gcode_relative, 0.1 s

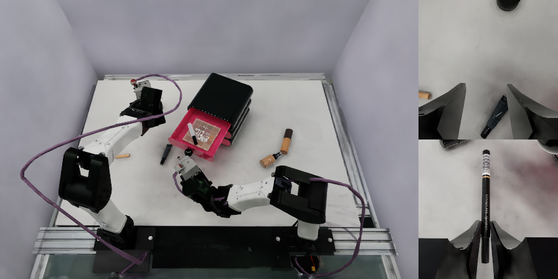R 213 80 62, 77 45 -44, 57 -80 19, 9. L 414 243 141, 68 25 -69, 33 -94 -1, 51. Camera -163 1 959, 51 2 -86, 1 -100 -2

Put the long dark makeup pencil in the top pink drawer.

T1 G91 G1 X0.0 Y0.0 Z0.0 A0.0 B0.0 C0.0 S0.0
T2 G91 G1 X0.0 Y0.0 Z0.0 A0.0 B0.0 C0.0 S51.7
